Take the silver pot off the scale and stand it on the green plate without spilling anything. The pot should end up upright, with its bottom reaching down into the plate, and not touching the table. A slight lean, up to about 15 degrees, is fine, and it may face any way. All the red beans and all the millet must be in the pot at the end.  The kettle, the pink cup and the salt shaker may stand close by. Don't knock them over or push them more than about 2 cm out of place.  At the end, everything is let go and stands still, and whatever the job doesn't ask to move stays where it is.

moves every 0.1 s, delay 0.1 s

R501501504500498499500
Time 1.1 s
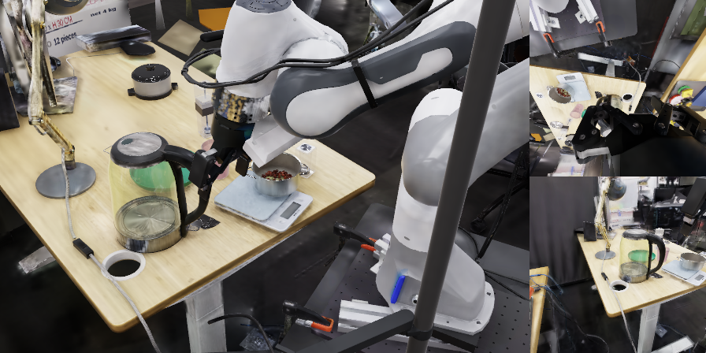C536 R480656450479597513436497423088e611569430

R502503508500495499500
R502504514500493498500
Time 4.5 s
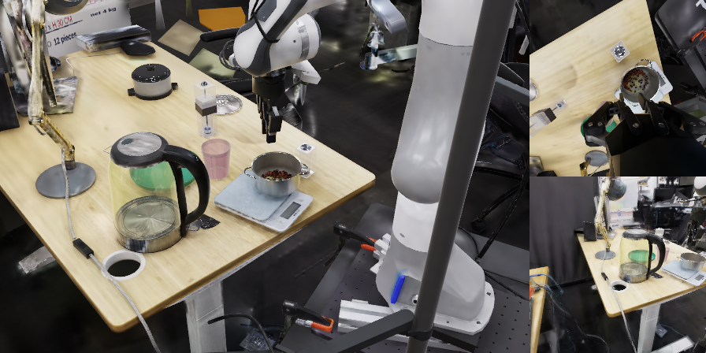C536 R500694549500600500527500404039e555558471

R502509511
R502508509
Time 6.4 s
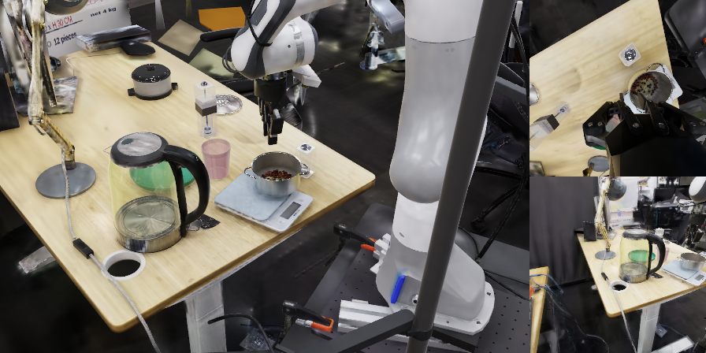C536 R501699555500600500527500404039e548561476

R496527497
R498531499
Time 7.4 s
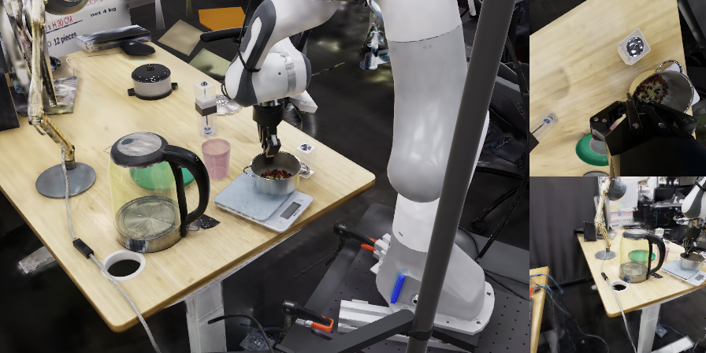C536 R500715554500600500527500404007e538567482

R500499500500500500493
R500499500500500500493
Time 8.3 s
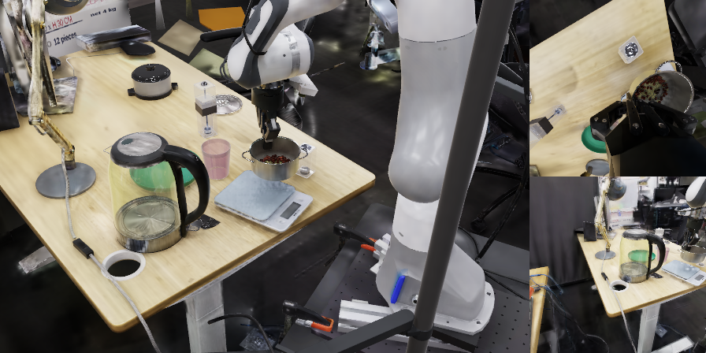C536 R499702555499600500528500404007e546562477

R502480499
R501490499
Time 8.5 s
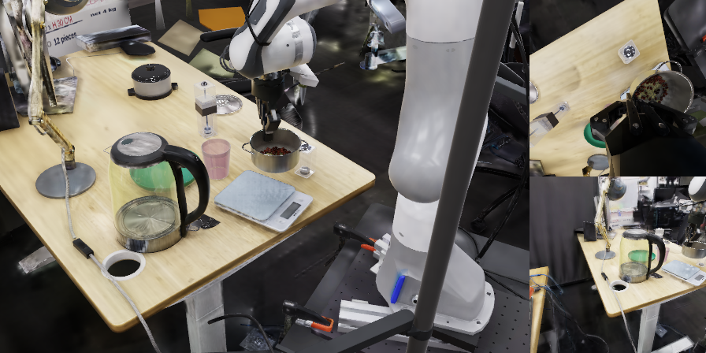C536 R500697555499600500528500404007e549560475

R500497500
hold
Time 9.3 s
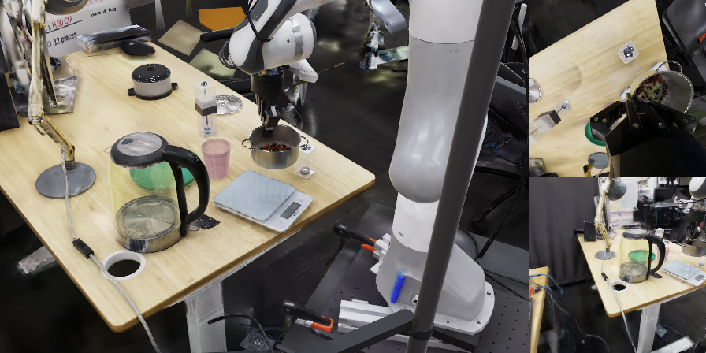C536 R499695555500600500528500404007e550560474

R488494503500497500493
R478492505
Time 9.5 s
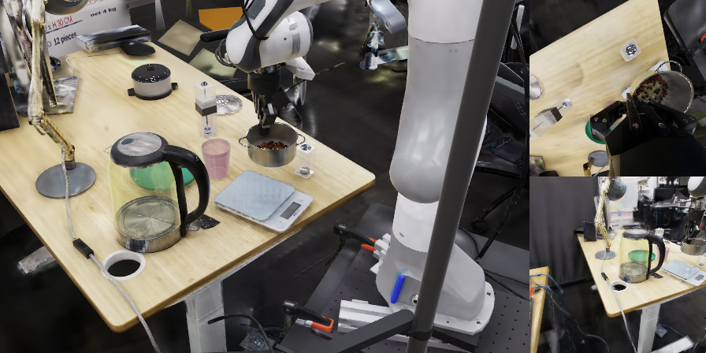C536 R497694555500600500529500404007e549560474

R470490507499498500493
R465490508499498500493
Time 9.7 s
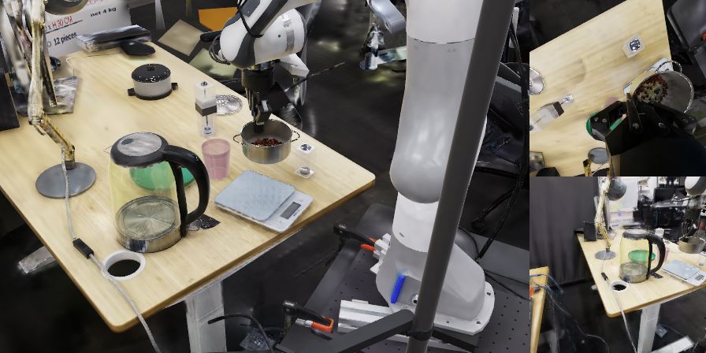C536 R492692557500600501531501405007e548561475

R466492509
R467494509500498500493
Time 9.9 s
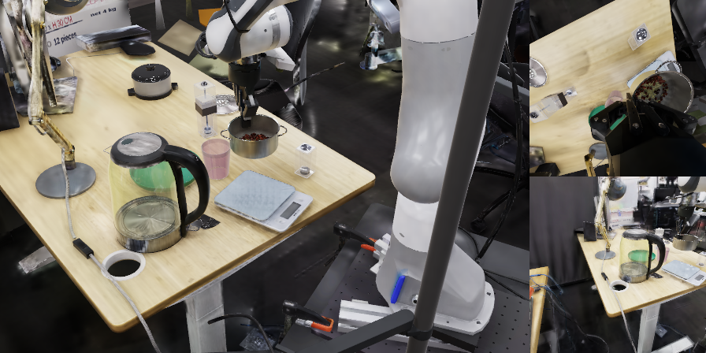C536 R485690558500600500532500405007e544562476

R466495508
R465497508499498500493
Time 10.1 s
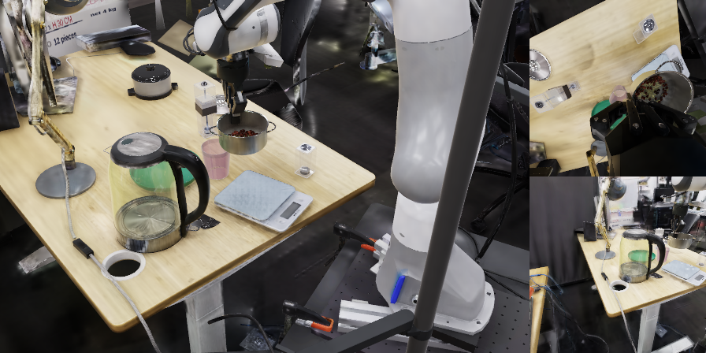C536 R478689560500600501534501406007e541564478

R465498509499498500493
R465499509499498500493
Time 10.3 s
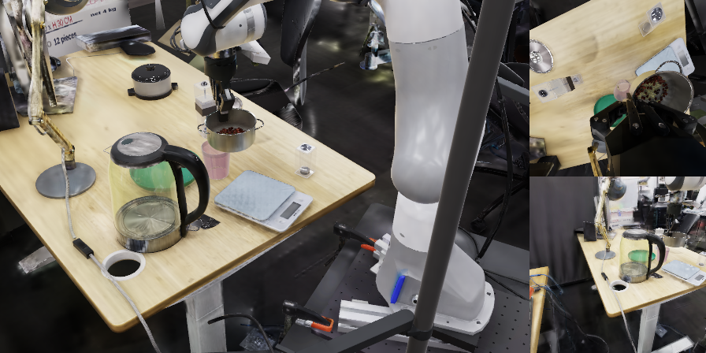C536 R471689562500600500535500406007e536566479

R465500509500498500493
R465500509500498500493
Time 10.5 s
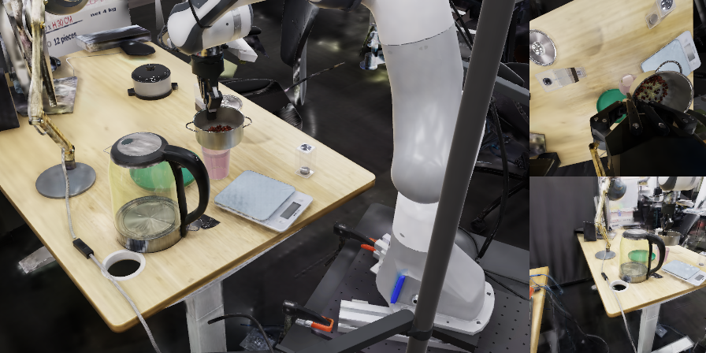C536 R464688564500600500537500407007e532570481

R465501509499498500493
R465501509499498500493
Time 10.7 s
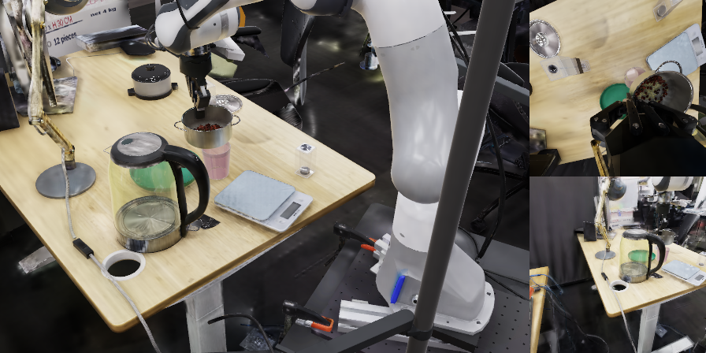C536 R456689566500600501538501408007e528573483

R465501510
R465502509499498500493
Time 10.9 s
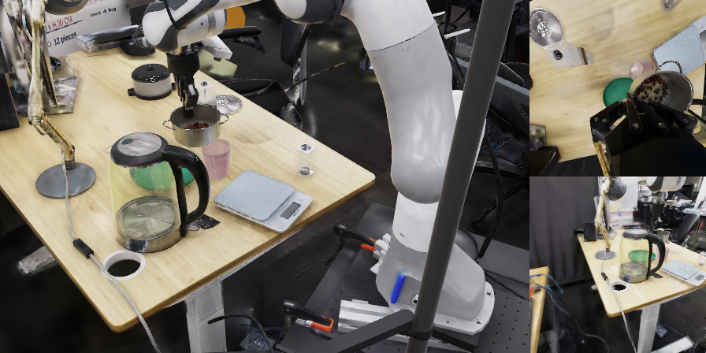C536 R449689568500600501540500408007e524577486

R465502508
R467507509499498501493
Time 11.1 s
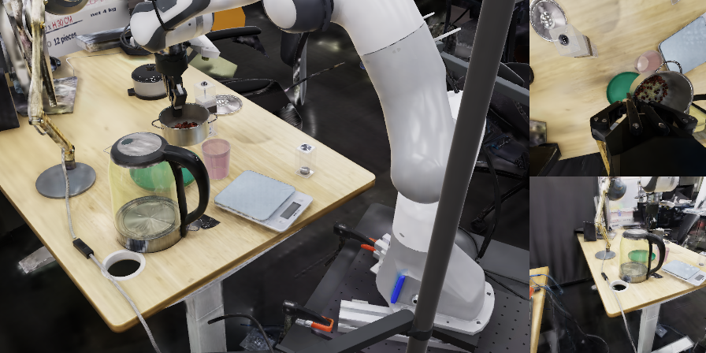C536 R442690569501600500541500409007e520582488

R469511509500498501493
R476521507
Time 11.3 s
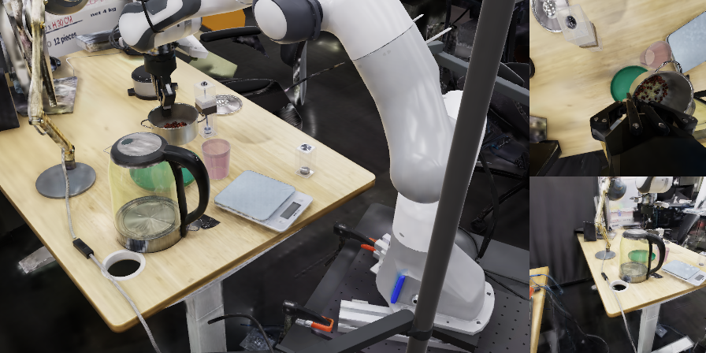C536 R435691571500600501542500409007e516587490

R481528505499499500493
R488533504
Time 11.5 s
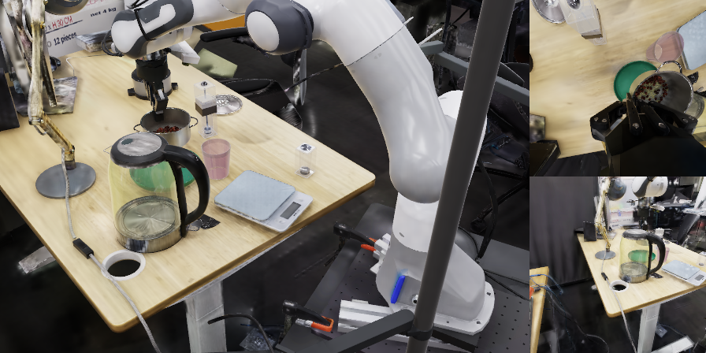C536 R431696572500600501543500410007e513593493

R490533504
R493530502
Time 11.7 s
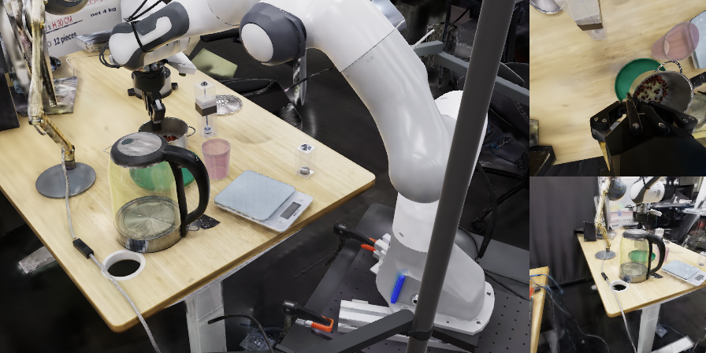C536 R429704573501600500544500410007e511598495

R495526501
R497516501
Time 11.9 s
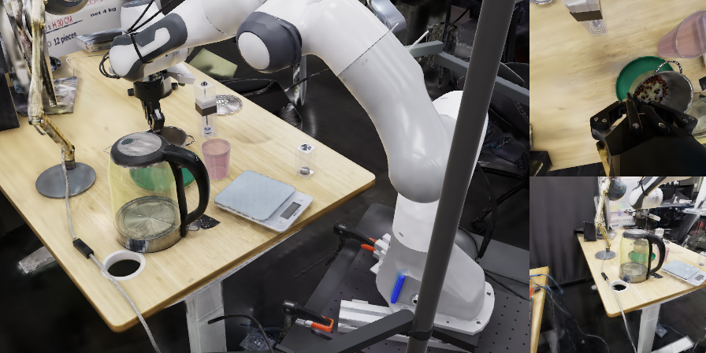C536 R428710573501600500544500410007e509602496

R498512501
R498511500
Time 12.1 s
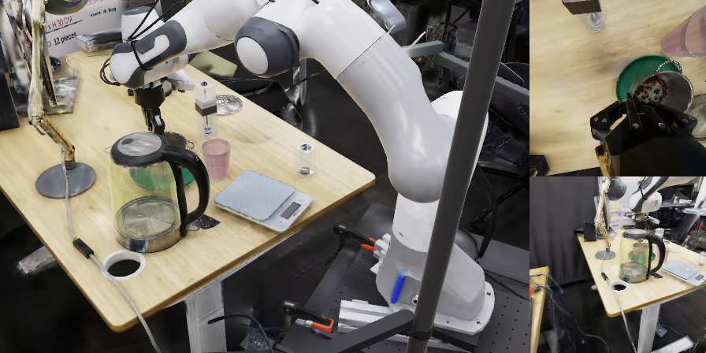C536 R428713573501600500544500410007e509604497

R498513500
R498511501
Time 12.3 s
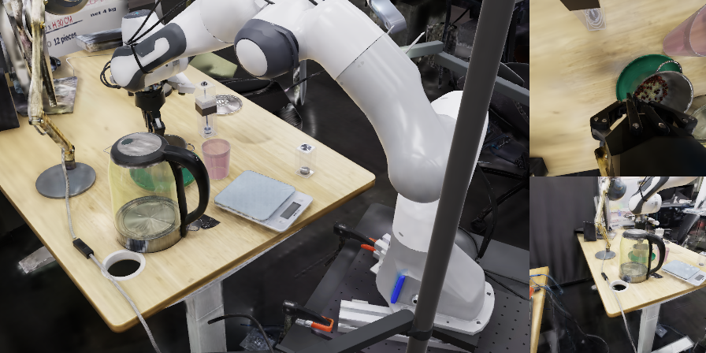C536 R427716573501600500544500410007e508605497

R498506501
R498505500
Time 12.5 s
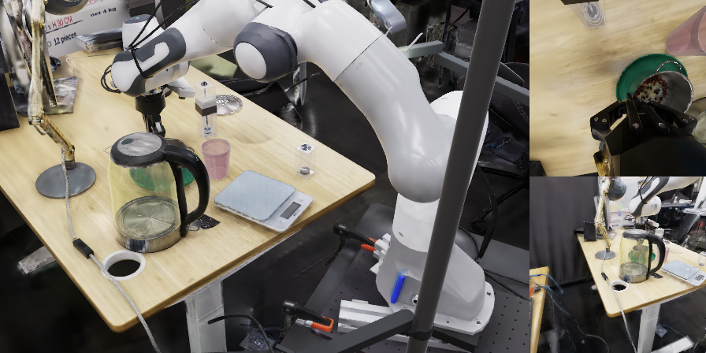C536 R427718573501600500544500410007e508607497

R499507500
R499508500
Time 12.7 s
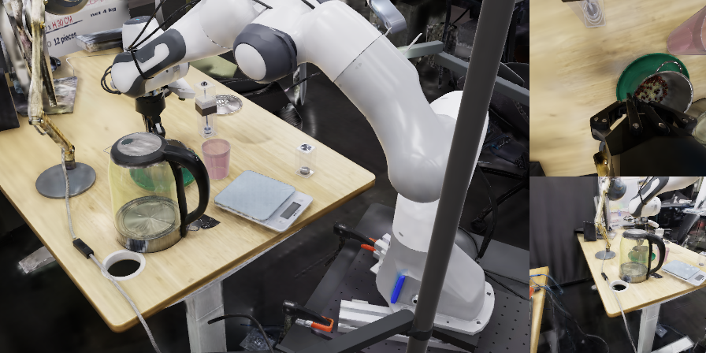C536 R427719573501600500544500410007e508607498

R499507501
R498503500
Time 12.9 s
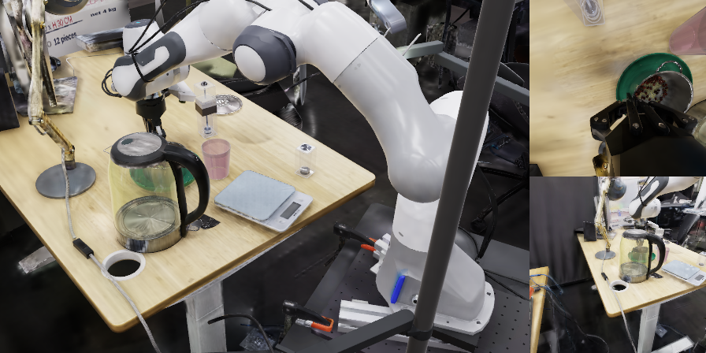C536 R427721573501600500544500410007e508608498

R499502500
R499502500
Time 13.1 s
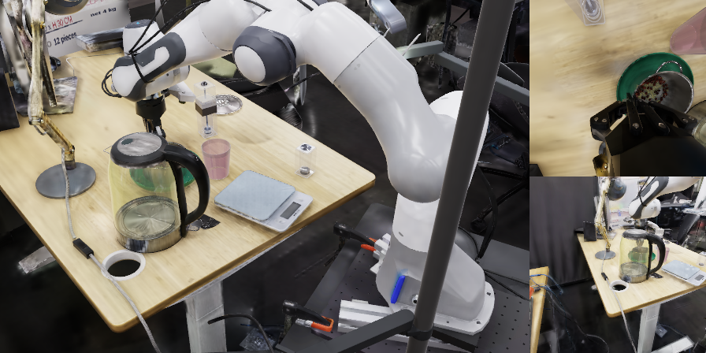C536 R427721574501600500544500410007e508608498

hold
hold
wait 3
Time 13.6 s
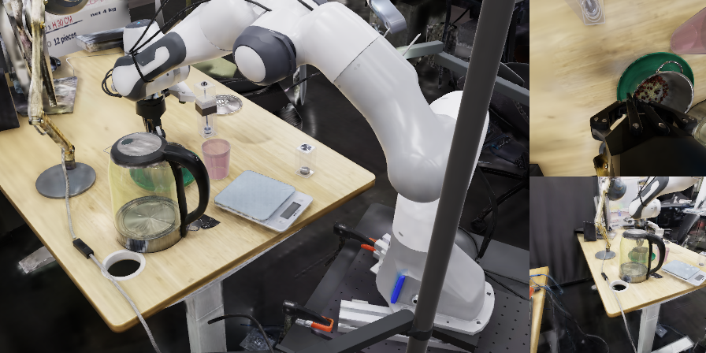C536 R427721574500600500543500410007e508608498

hold
R500501499500500500523
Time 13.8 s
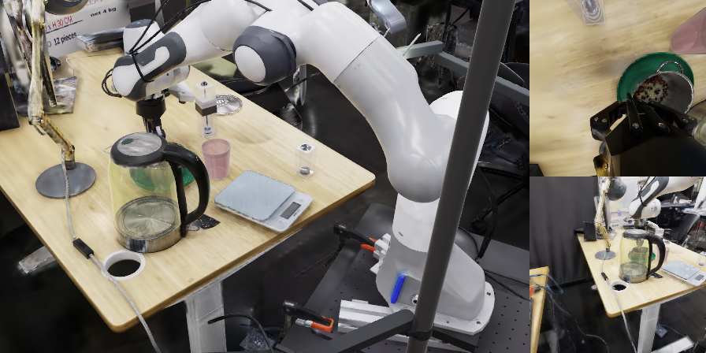C536 R427721574500600500543500410006e508608498

R500500499500500500523
R500500499500500500523
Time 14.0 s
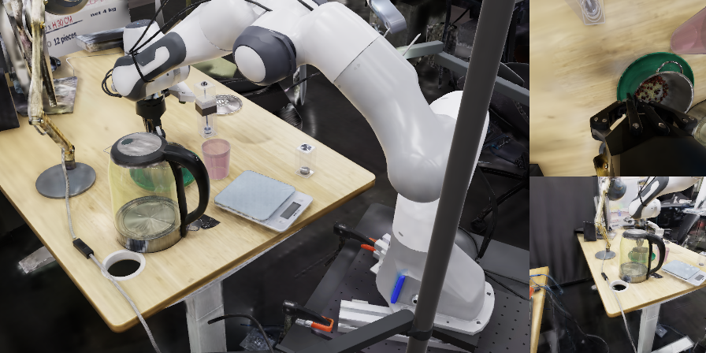C536 R427721573500600500544500410012e508608498

R500497501500500500513
R500492501
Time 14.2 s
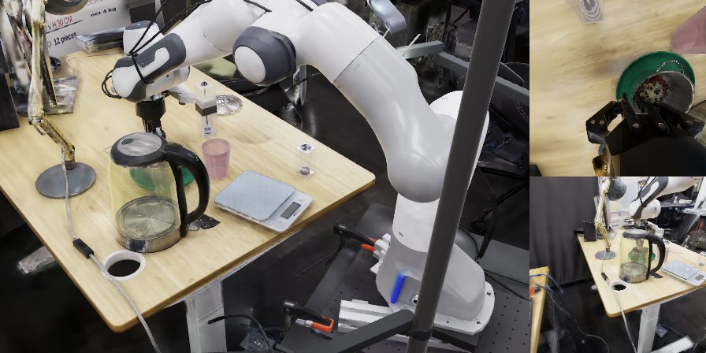C536 R427722573500600500544500410028e508609498

R500488500
R501476500
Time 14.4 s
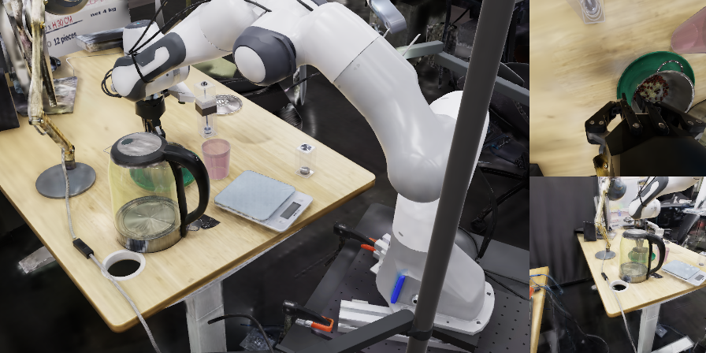C536 R427721573500600500544500410029e508608498

R502467500
R503461500
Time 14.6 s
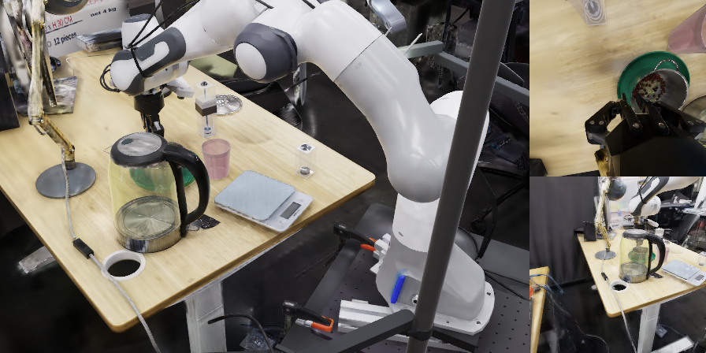C536 R426716573500600500544500410029e508606498

R503462500
R503471500
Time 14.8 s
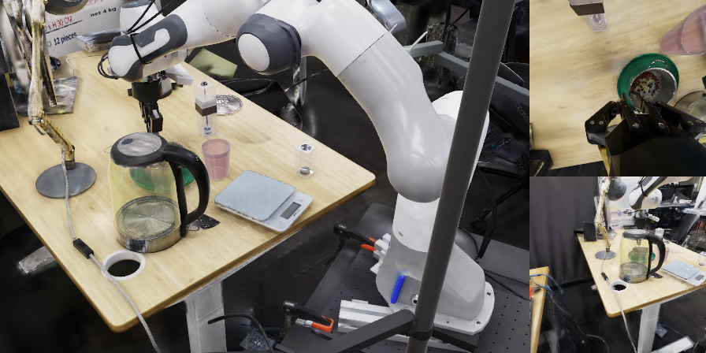C536 R426708574500600499544500410029e510602497

R503476500
R503488500
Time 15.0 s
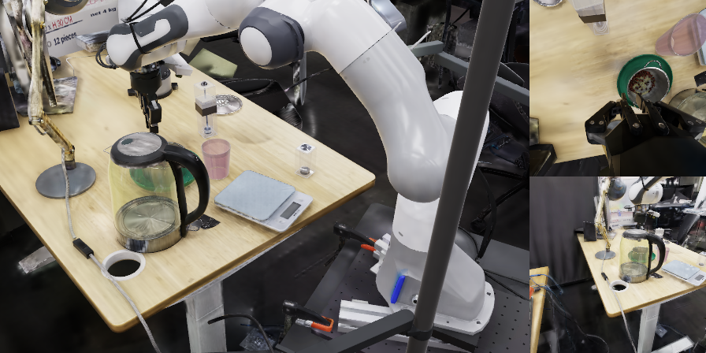C536 R426702573500600499544500410029e511600496

R502495500
R502499500
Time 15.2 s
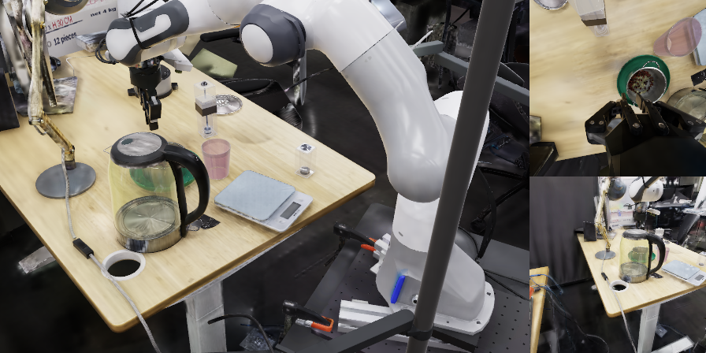C536 R426700573500600499544499410029e511599496

R501499501
R501497501
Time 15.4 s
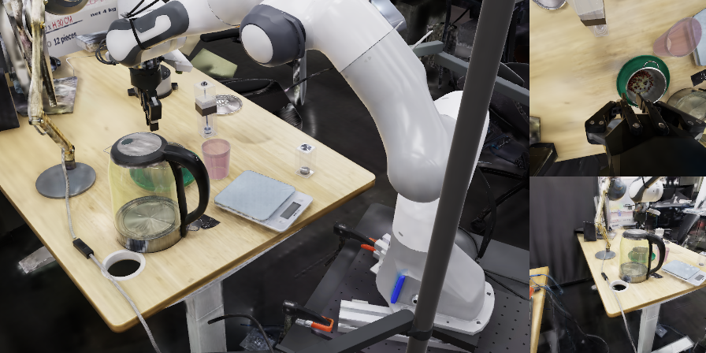C536 R427701573500600499544499410029e511599496

R501498501
R501498500
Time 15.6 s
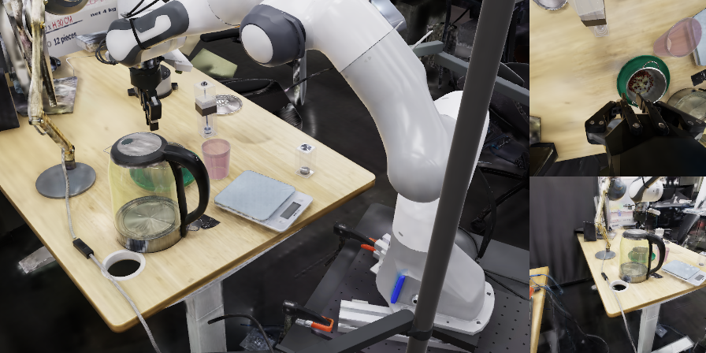C536 R427700573500600500544500410029e511599496

hold
hold
hold
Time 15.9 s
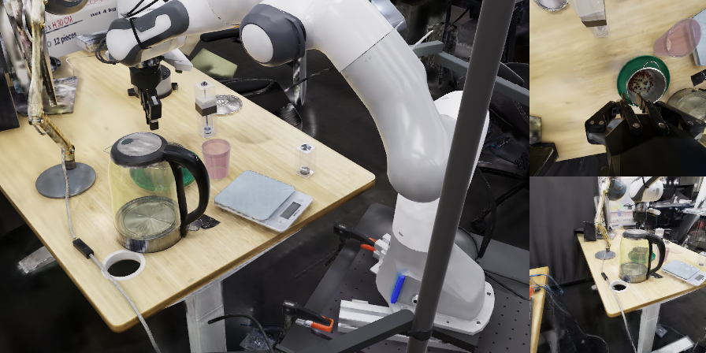C536 R427700573500600500544500410029e511599496

hold
hold
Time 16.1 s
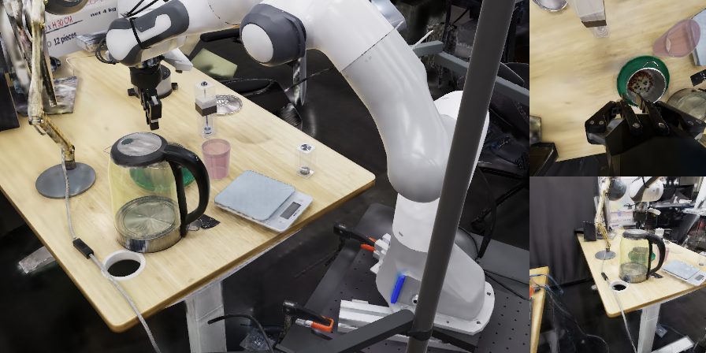C536 R427700573500600500544500410029e511599496

hold
hold
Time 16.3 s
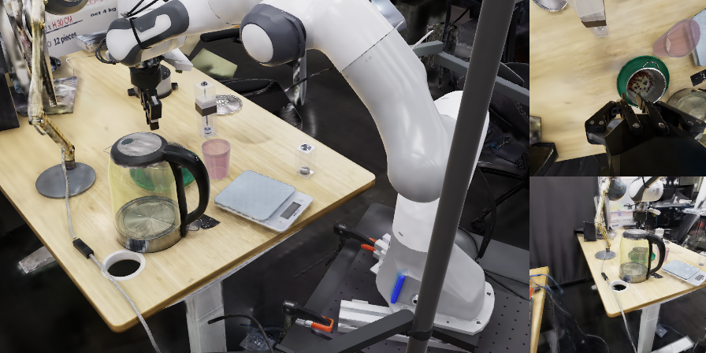C536 R427700573500600500544500410029e511599496

hold
hold
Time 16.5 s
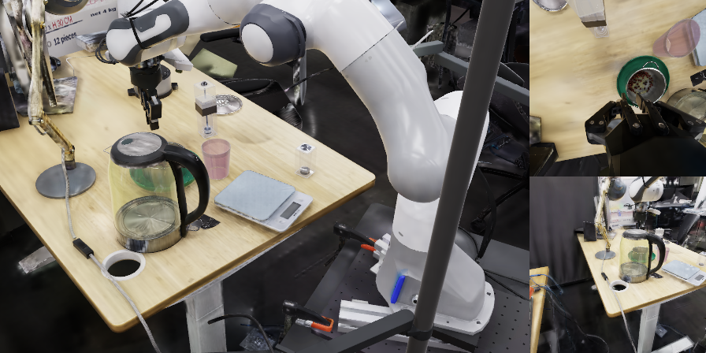C536 R427700573500600500544500410029e511599496

hold
hold
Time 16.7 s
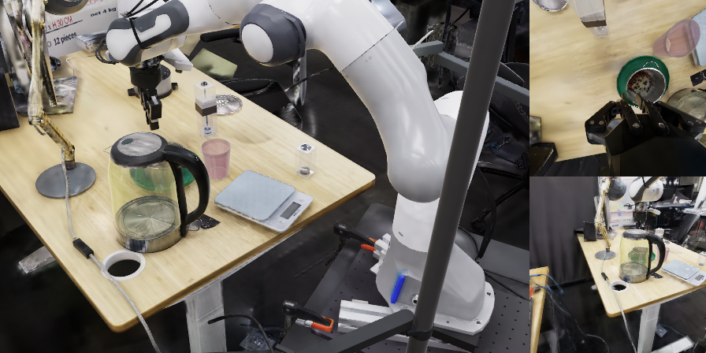C536 R427700573500600500544500410029e511599496

hold
hold
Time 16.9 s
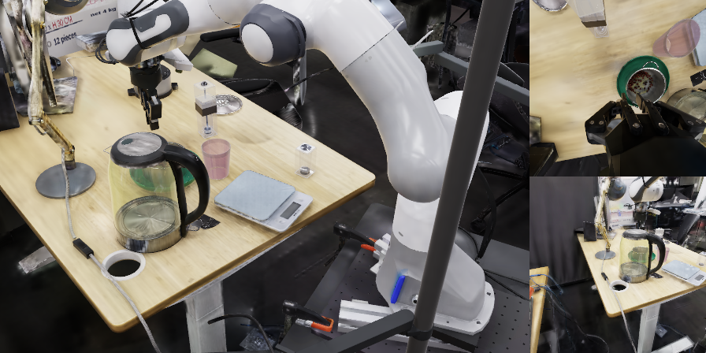C536 R427700573500600500544500410029e511599496

hold
hold
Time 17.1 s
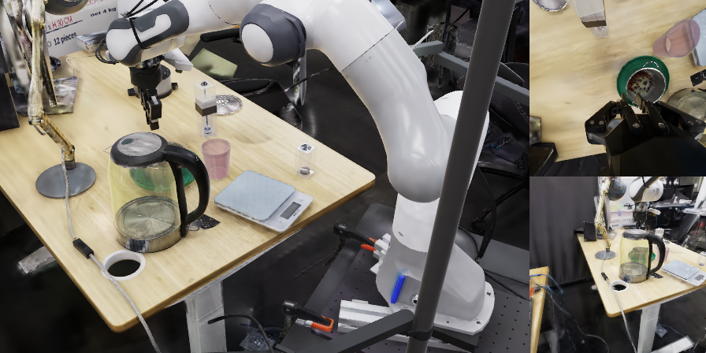C536 R427700573500600500544500410029e511599496

done
